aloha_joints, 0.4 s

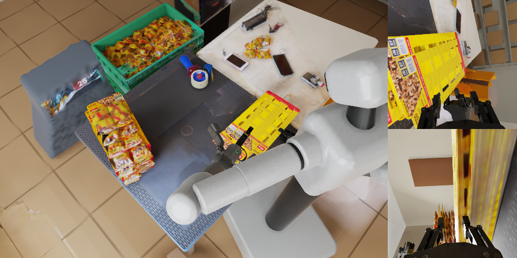R joints -39 10 -26 -87 84 -6 42, 255 -41 84, 91 42 1, 1 0 -100, 29. L joints -33 93 90 -129 -124 -2 -19, 268 140 189, 51 -75 -42, 4 -47 88, 47. Camera -221 587 1293, 47 -20 -86, -41 -91 -2
[-0.578, 1.622, 1.574, -2.246, -2.162, -0.033, -0.326, 0.65, -0.676, 0.180, -0.448, -1.520, 1.470, -0.102, 0.739, 0.40]

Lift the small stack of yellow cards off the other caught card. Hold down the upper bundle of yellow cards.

[-0.469, 1.585, 1.698, -2.255, -2.131, -0.318, -0.439, 0.64, -0.746, 0.296, -0.437, -1.589, 1.359, -0.147, 0.754, 0.46]
